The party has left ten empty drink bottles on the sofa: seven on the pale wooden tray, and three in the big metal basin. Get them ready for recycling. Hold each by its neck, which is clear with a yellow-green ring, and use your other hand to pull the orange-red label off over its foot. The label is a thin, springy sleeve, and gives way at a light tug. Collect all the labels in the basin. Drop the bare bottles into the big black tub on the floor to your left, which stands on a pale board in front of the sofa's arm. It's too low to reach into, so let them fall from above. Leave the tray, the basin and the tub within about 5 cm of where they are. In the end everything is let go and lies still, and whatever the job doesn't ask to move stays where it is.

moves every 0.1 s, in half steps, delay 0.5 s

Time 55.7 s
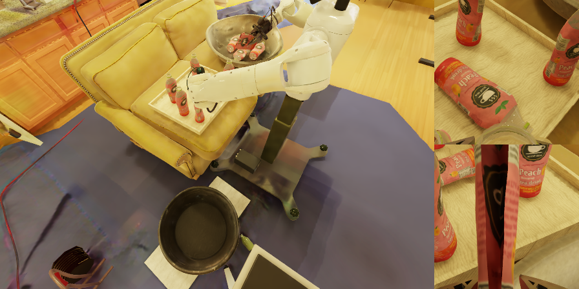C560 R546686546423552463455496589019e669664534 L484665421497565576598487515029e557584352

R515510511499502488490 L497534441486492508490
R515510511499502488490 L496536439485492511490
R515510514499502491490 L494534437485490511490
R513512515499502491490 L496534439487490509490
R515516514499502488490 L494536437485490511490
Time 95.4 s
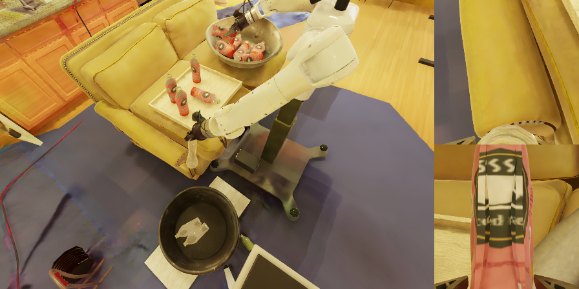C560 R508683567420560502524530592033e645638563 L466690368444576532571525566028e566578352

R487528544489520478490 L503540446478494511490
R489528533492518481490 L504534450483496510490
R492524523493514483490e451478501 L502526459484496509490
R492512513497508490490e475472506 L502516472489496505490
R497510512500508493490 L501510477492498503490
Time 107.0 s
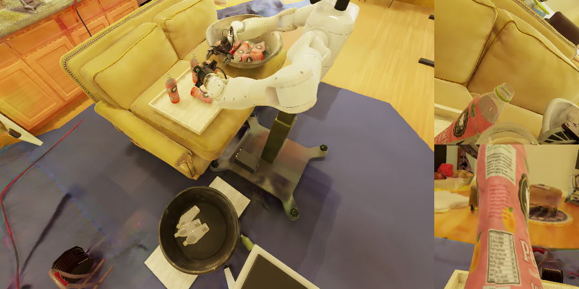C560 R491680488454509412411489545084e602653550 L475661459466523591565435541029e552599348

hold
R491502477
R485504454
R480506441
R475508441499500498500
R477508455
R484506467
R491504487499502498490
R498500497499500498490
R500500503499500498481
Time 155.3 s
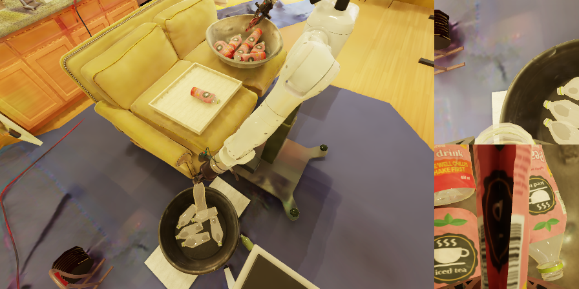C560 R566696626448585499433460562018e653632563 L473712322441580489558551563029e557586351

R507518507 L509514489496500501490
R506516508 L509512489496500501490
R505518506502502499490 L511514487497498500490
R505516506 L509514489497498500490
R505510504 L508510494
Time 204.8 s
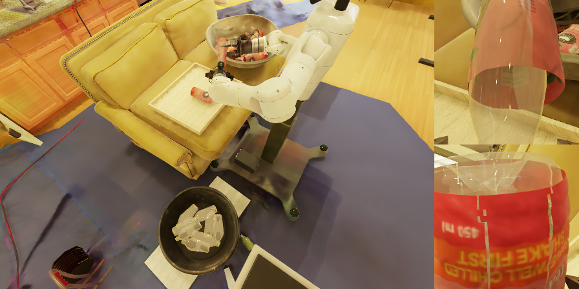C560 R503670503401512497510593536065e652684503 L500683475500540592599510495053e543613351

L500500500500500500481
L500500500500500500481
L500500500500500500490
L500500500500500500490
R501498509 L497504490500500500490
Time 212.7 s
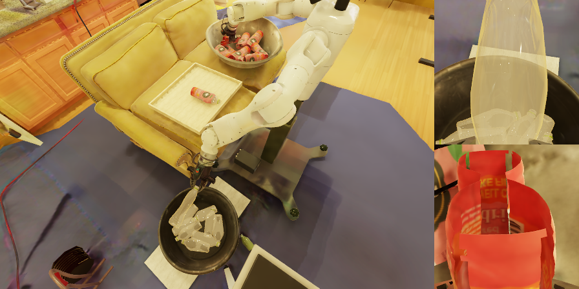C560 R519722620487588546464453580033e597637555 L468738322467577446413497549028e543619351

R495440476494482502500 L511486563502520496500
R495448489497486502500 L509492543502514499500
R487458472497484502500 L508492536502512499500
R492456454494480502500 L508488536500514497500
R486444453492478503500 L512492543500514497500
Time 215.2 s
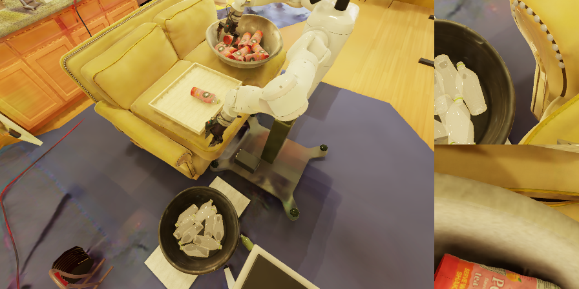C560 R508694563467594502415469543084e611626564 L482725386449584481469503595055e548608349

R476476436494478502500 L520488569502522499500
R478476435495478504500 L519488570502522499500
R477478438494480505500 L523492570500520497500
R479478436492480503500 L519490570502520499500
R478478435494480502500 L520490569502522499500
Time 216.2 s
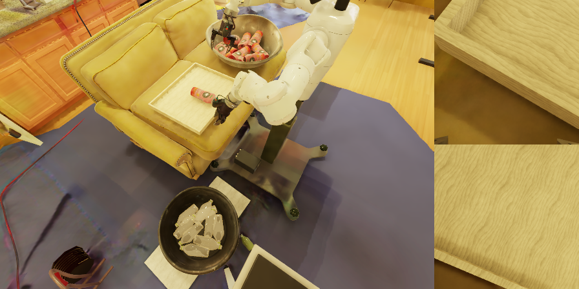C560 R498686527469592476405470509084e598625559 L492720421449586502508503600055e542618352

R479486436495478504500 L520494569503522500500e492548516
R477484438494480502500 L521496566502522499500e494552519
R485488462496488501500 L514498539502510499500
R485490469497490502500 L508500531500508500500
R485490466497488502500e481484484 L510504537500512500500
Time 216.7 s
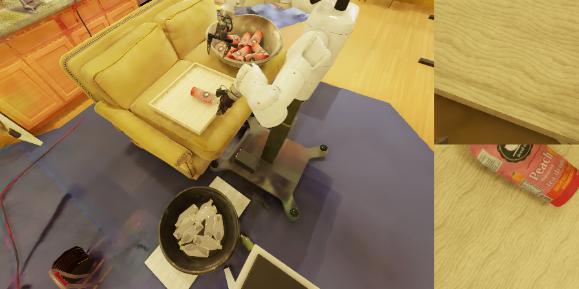C560 R493682509473590465405468492084e590623554 L497719438451586512526502596055e539626355

R486490456495488504500e480480482 L510502542502514499500
R487492482500494503500 L507502520500508500500
R491500487498496501500 L503506518500506500500
R490500483498494501500 L504510519500506500500
R490500480498494501500 L503508518500506500500
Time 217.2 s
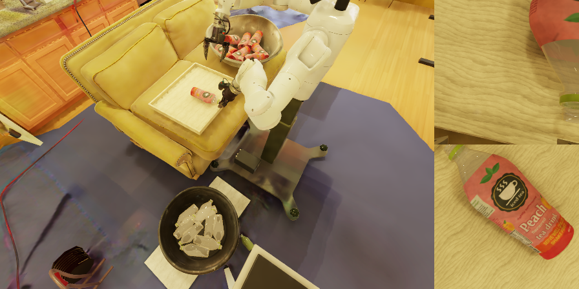C560 R490681497478588458408467480084e583622549 L501718450454587519539501592055e537634359

R493500483498494501500 L503508515
R495500486 L501506514500504500500
R493500487498496501500e494484495 L502506513500506500500
R493500487e493482493 L501506512
R493500493501496502500 L504506512500504500500
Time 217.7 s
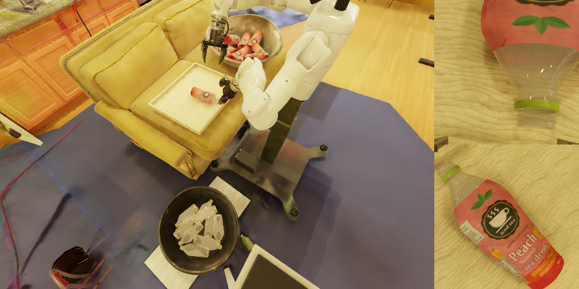C560 R488681492479587456410466475084e580620546 L502720455455587522545501589055e536639362

R494498495 L502504506
R496496498
R498496501
R498494501
R498494501
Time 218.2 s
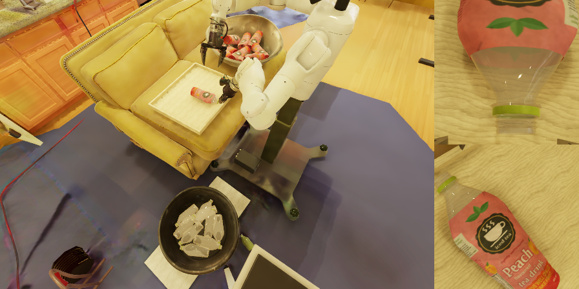C560 R487682489481587454411465472084e578619544 L502721459456587523548501588055e535641364

R498494501
R498496501
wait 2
L491516504
L481532511
L475542513499496498500
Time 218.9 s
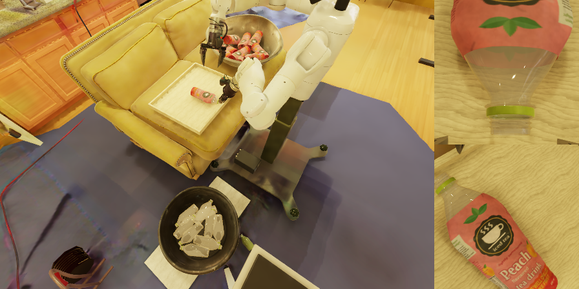C560 R487682488481587454411465471084e577619543 L502721459456587524548501588055e535642364

L472544513
L475534513
L481524508
L491512504502498499490
L498504501502498499490
L500500500500500500481
L502500499500500500481
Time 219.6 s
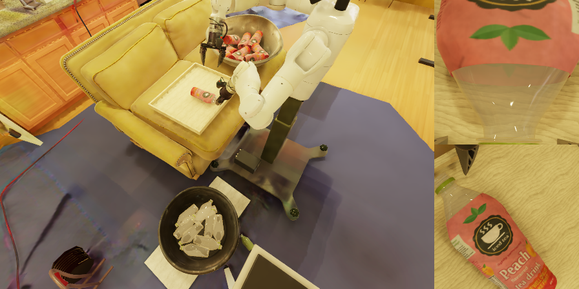C560 R486681488481587454411465471084e577618543 L497729462456587523547501588055e534646368

L502500499500500500481
L500500500500500500481
L500500500500500500481
L502500499500500500481
L502500499500500500490
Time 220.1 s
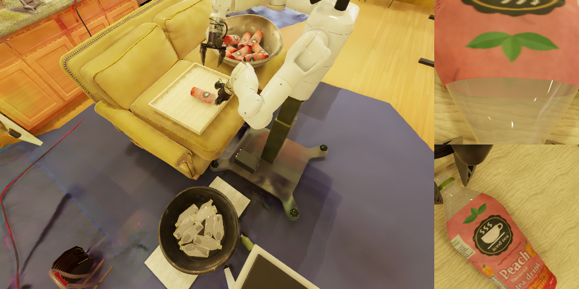C560 R486681488481587454411465471084e577618543 L495731463456587523547500588032e534648369

L500500500500500500490
L500478500500504503490
L500456500498510504490
L496440501497524510490
L492436503496534515490
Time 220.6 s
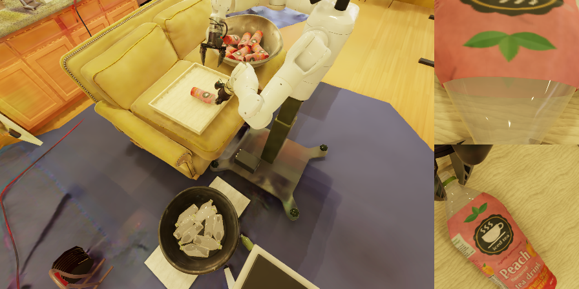C560 R486681488481587454411465471084e577618543 L495731463456587523547500588028e534647369

L494446499496536515490
L497452500496538515490
L495456489494538516490
L495458486495538513490
L490464475495536513490
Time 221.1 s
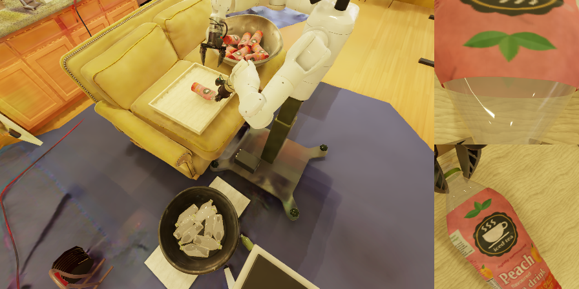C560 R486681488481587454411465471084e577618543 L495722462454585527559506580028e534640365

L483468466496536515490
L487462465496536515490
L495452469495536513490
L499450486495528511490
L496454495499522508490
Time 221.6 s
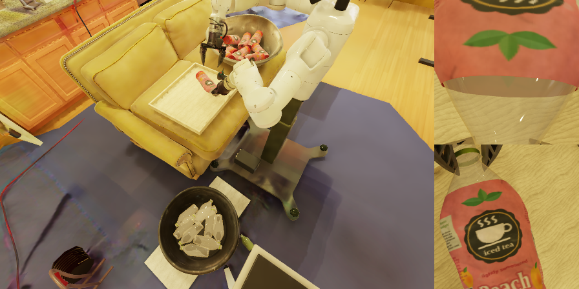C560 R486681488481587454411465471084e577618543 L493712460455580539580517558028e538627357

L498472504501512504490
L494490499
hold
hold
hold
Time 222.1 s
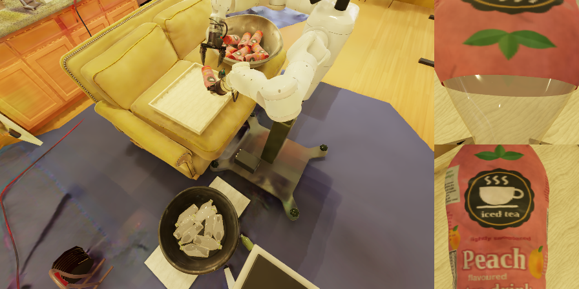C560 R486681488481587454411465471084e577619543 L492700454460577550591529530028e546609349

R501522492499502498500
R503544483
R502564476500502497500
R496564471500504497500
R494550475
R496540484
R497522492499500498490
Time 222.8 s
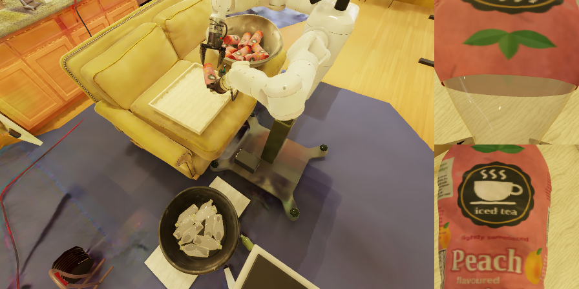C560 R486683487480586453411464472084e577619543 L491699453459576550591530529028e548607349

R500510497499500498490
R500504500502500499481
R502504499502500499481
R502504499502500499481
R503504500500500500481
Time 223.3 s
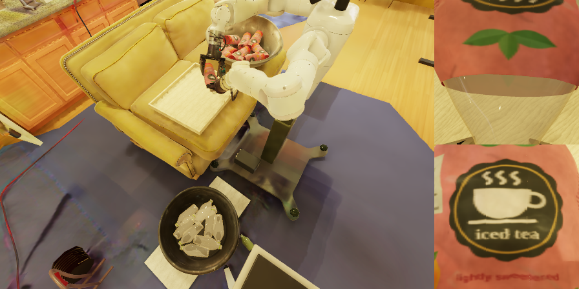C560 R485695482480586453410465474081e575624540 L491699453459576550591530529028e548607349

R503502500500500500481
R503502500500500500490
R502502499500500500490
R499502508500500500490 L502500489
R497500517 L505502479
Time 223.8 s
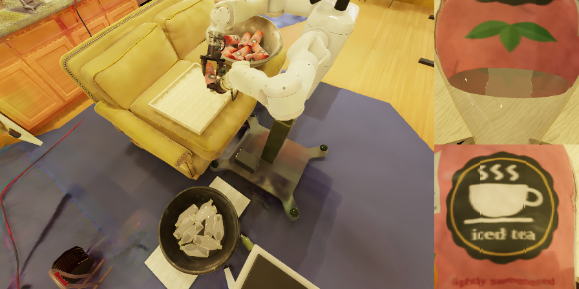C560 R485695482480586454410466474065e575625539 L491699454459576550591530529028e548607349

R494500539 L509510454
R488502563 L513518432
R481502583506506498490 L515530411493496497490
R484498583504504499490 L516528412494496499490
R484496570 L515526415494496499490
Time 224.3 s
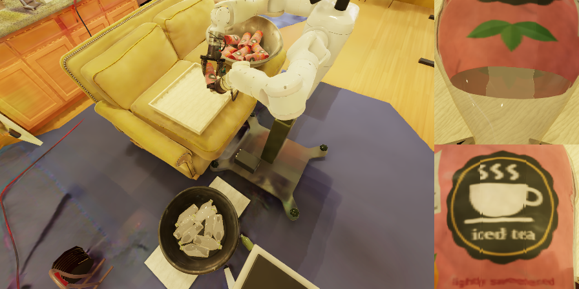C560 R485695481480586452410465474065e575625540 L491698453459575552591530529028e550604349

R485496565502504499481 L514522421
R500500500500500500481 L500500500500500500490
R500500500500500500481 L500500500
R501500502500498500481 L506494505
R497498512500502500481 L505504487
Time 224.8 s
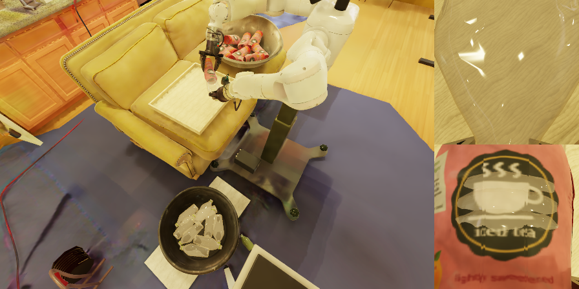C560 R482695495481586453410466473060e575624540 L495701437459575552591530529028e557593348

R498498501500500500481 L506504498
R493492507498502501481 L507510485
R489486515496504501490 L510518473496500498490
R492480540496510501490 L507520455496494495490
R500480562497514502490 L504516448501488494490
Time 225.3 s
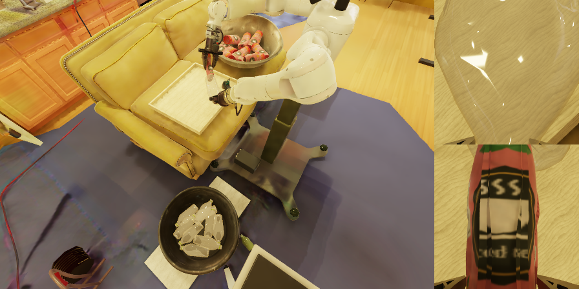C560 R482695498482587454410467473033e575624539 L495701434458575552591531529028e560589348

R508482573495518504490 L501516440503478493490
R515482568494520505490 L498518440503474493490
R518482563494522505490 L498518442505474494490
R521484564492522503490 L497518441505472494490
R522486561492520503490 L496520439504472492490
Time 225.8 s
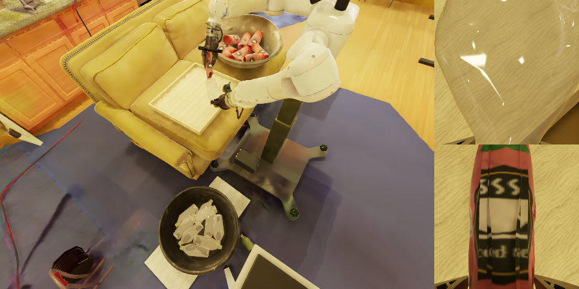C560 R482693506479586454408466478033e577624542 L496704427458576550590529532028e561587349

R521488564495522504490 L495518442504474492490
R521488564495522504490 L492516441503472493490
R524488564495520504490 L492516441504472495490
R522490565495520504490 L492516444504474495490
R522492565495522504490 L491518440504472495490
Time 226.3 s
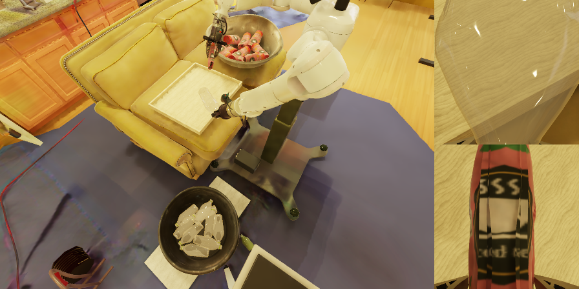C560 R486691521469583454407463496033e588624553 L495707415452576544583523552028e563585349

R522492565495522504490 L491516443504472495490
R525494566495522504490 L494516443505474494490
R523494567496522505490e548516515 L493516446505474494490
R523496567498522504490e545518512 L492518444504472495490
R522498565495522504490 L491516447504474495490
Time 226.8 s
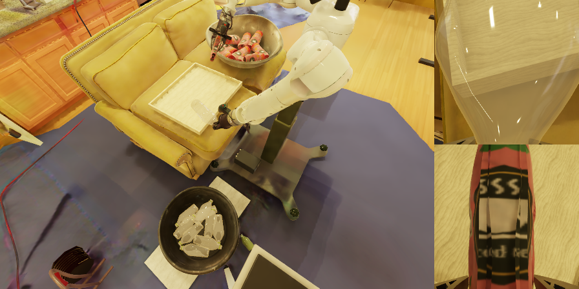C560 R493689540458581458409462516033e603625561 L493712399446577534567516573028e565584349

R522498565495522504490 L493516446505474494490
R525500569497522502490 L493516446505474494490
R522500568498522504490 L493518446504474495490e488504501
R522502568498522504490 L491518447504474495490e488506501
R525504569497522502490 L493520446503474493490
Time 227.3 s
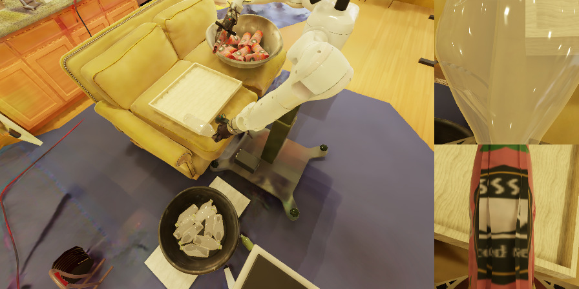C560 R499689557449578464415460534033e614627565 L491716385443579523548509587028e565585349

R523506567497522502490 L493518446504474492490
R523506572500522503490 L494518447505474494490
R524508571500522503490 L493518446504472495490
R524508571497522502490e522516499 L494520447503472493490
R524512571498524501490e519518499 L493518446503474493490
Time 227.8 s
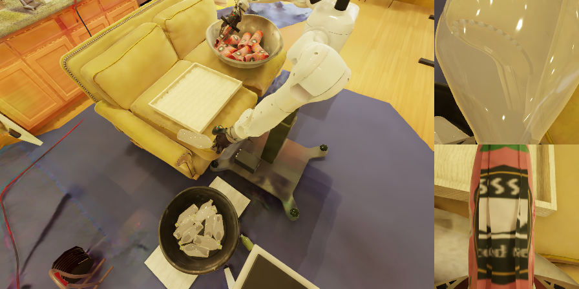C560 R505690572443577472423460549033e623627567 L489719373442581514528504596028e564586348

R524512571500524503490 L493518446504474495490
R523514570500522503490 L493518446504474495490
R524516571498522501490 L494520447505474494490
R523518570498522501490 L493518446503474493490
R524518571500524503490 L493518446503474493490
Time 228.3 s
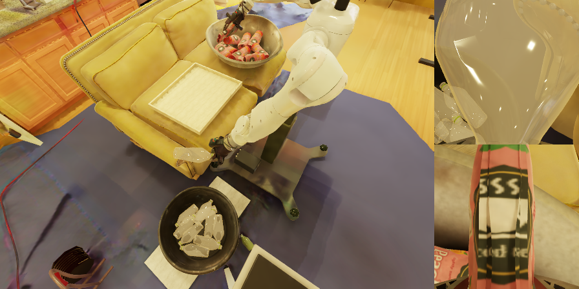C560 R512694590437576483435460564033e629629567 L487724358445584502502499600028e563590347

R524522571500524503490 L491518447504474495490
R525524569500522500490 L492518444504472495490
R522526568500522500490 L494520443503472493490
R518528563500522503490 L493520446503474493490
R520534562500524503490 L493518446504474495490
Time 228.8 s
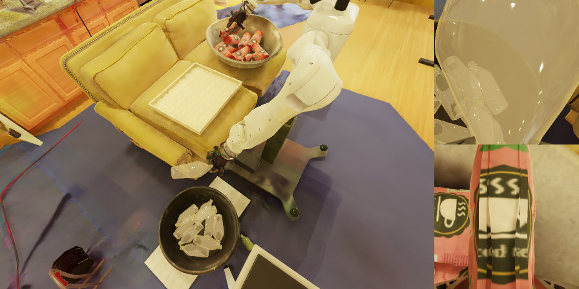C560 R517698607434575495448459575033e631631566 L485728345451587493478496597028e561594346

R522538561500522500490 L494518443504474495490
R511522536500514500490 L496510464500484497490
R509522530501512502490e493520493 L498510470499486496490
R508526531501514502490e490522493 L499514471502484496490
R511530532500514500490 L494512467502484496490
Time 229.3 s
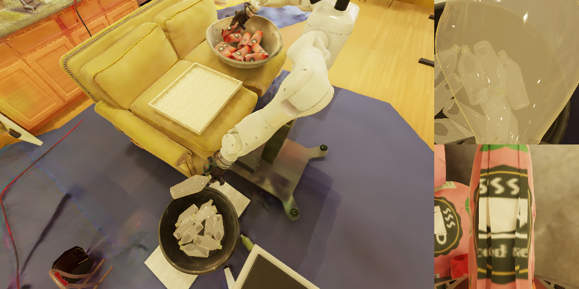C560 R523706623433574508464459584033e631634566 L483733331458589485454494589028e558599346

R505514521500508500490 L499506478500490497490
R503514515501508502490 L498506484502492499490
R504518512501508502490 L499506486502492499490
R503522508500508500490 L498506484500492497490
R503516508500506500490 L501506487500494497490
